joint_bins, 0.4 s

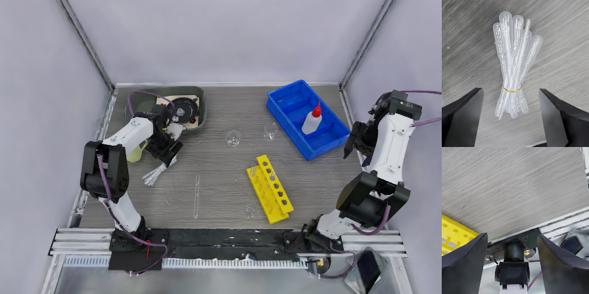R joints -29 89 92 -84 0 0, 229 -427 207, 14 -7 -99, -46 -89 0, 54. L joints -11 101 71 -54 3 26, 303 253 58, 9 -7 -99, -60 -80 0, 59. Camera -171 -10 951, 51 3 -86, 1 -100 -2

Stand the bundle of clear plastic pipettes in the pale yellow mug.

128 128 128 128 128 128 161 127 139 110 157 129 133 177
